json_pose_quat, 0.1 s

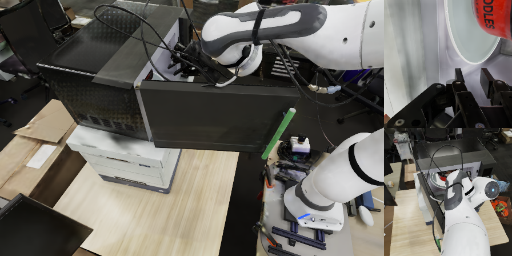R 605 -178 412, 76 2 -65, 65 3 76, 27. Camera 345 390 863, 19 -58 -79, -95 -32 0
{"arm": {"position": [0.605, -0.178, 0.412], "rotation": [0.292, 0.630, 0.655, 0.298], "gripper": 0.027}}

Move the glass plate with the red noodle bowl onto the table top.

{"arm": {"position": [0.636, -0.181, 0.388], "rotation": [0.271, 0.644, 0.661, 0.276]}}
